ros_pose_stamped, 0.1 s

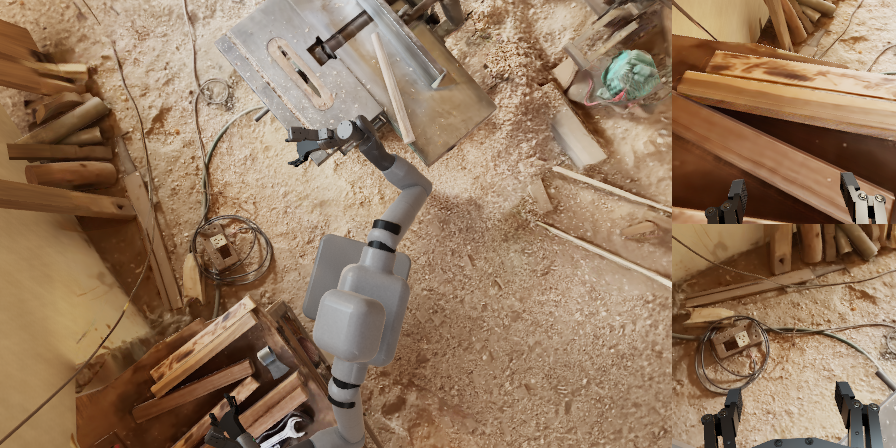R 364 -438 194, 75 29 -59, 36 -93 0, 72. L 363 438 185, 76 -32 -57, -37 -93 2, 72. Camera 131 -154 1514, 1 -6 -100, -97 -26 0
right_pose: {position: {x: 0.3640, y: -0.4376, z: 0.1940}, orientation: {x: -0.876, y: -0.166, z: -0.445, w: 0.083}}
right_gripper: {position: 0.0724}
left_pose: {position: {x: 0.3627, y: 0.4375, z: 0.1846}, orientation: {x: 0.870, y: -0.163, z: 0.456, w: 0.097}}
left_gripper: {position: 0.0724}

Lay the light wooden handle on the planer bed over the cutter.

right_pose: {position: {x: 0.3639, y: -0.4500, z: 0.1959}, orientation: {x: -0.875, y: -0.151, z: -0.454, w: 0.071}}
